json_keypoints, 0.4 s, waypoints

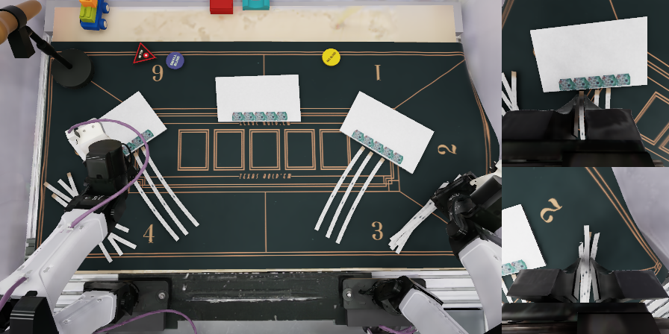R 237 -478 23, 44 -46 -77, -73 -69 -1, 20. L 320 332 20, 55 32 -77, 51 -86 0, 8. Camera 209 17 813, 12 -1 -99, -1 -100 1
{"right": {"points": [183.7, -422.1, 115.1, 251.1, -463.9, 22.9, 222.0, -491.3, 22.6]}, "left": {"points": [253.9, 292.9, 112.1, 327.7, 319.6, 20.2, 313.3, 344.0, 20.1]}}

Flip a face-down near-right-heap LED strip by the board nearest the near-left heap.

{"right": {"points": [183.0, -422.0, 113.8, 250.5, -464.7, 22.2, 222.0, -491.4, 21.9]}, "left": {"points": [253.9, 293.6, 112.7, 326.7, 322.4, 21.1, 315.1, 342.2, 21.0]}}
